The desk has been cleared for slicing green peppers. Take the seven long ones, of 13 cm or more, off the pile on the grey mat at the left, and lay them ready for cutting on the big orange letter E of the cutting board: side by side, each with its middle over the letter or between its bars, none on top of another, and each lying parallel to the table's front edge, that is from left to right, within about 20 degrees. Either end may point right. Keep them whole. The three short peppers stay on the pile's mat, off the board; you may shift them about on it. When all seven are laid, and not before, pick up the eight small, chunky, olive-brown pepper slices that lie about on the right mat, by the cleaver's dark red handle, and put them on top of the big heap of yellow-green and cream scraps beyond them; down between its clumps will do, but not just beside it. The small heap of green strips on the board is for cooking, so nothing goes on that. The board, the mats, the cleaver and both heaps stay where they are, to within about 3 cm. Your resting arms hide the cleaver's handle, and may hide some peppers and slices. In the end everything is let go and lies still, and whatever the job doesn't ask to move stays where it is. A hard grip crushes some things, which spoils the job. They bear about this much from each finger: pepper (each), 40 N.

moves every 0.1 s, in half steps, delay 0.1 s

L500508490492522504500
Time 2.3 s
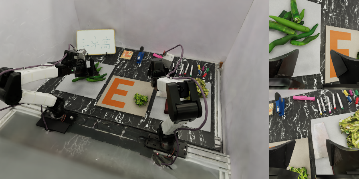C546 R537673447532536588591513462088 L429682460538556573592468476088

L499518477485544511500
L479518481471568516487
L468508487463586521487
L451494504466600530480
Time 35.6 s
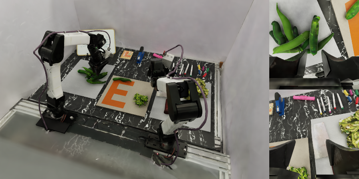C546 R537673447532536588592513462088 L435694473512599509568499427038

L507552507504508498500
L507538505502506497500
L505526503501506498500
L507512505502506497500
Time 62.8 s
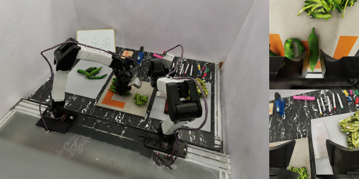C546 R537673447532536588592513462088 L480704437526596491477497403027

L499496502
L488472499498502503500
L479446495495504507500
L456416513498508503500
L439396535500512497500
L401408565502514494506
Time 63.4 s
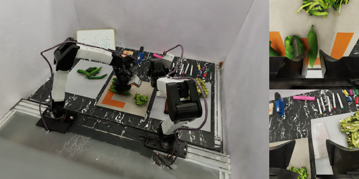C546 R537673447532536588592513462088 L477699437524597489476494403027

L377424587504514491506
L362450591504516491509
L350474580501518498505
L350486570498520499507
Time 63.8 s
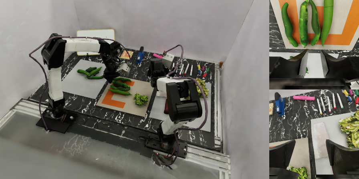C546 R537673447532536588592513462088 L458690454528595491477498403036

L354484568498522499500
L355482567498522496507
L356478565498522496505
L362474567499522494507
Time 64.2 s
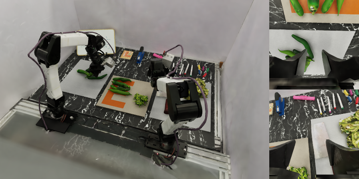C546 R537673447532536588592513462088 L437690466528595490476497403042

L368474573499522494505
L376488572498520496508
L382498566495518497506
L405514551495514497500
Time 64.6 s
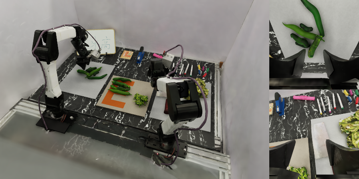C546 R537673447532536588592513462088 L416687482530595493474501403050

L428526540497512498500
L460534511495510497500
L481532496492508497500
L496518492495506497500
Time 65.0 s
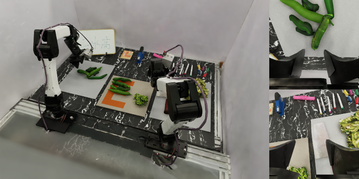C546 R537673447532536588592513462088 L404691490531595491472500404052

L498512489495504497500
L499510487495504497500
L499510484494504498500
L497510483494504498500
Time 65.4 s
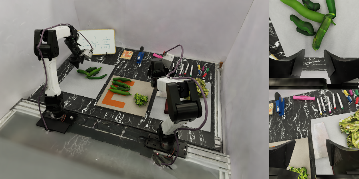C546 R537673447532536588592513462088 L405692491531595492472501404052

L497510483494504498500
L498506486494502498500
L497502490
L499502492
